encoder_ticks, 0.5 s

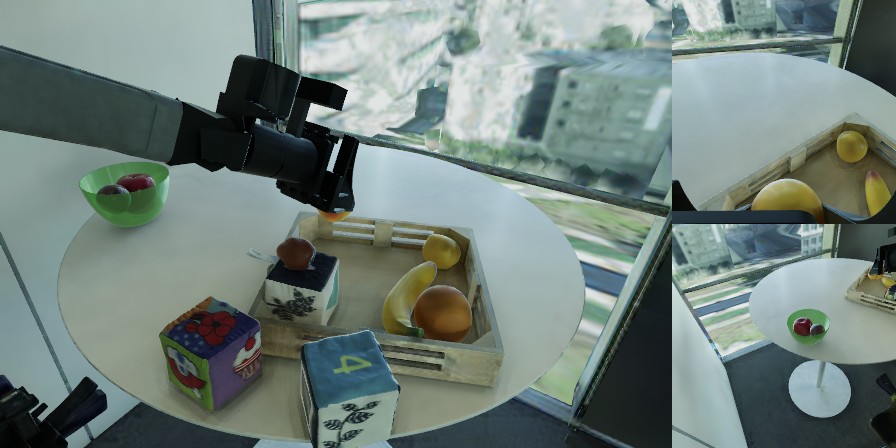R joints -10 123 99 0 -1 0, 607 -103 129, 90 -14 -42, -15 -99 0, 56. Camera 156 -405 402, 72 47 -50, 56 -83 3
1935,3451,3172,2045,2034,2046,56

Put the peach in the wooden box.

1891,3658,3473,1979,2067,2061,40
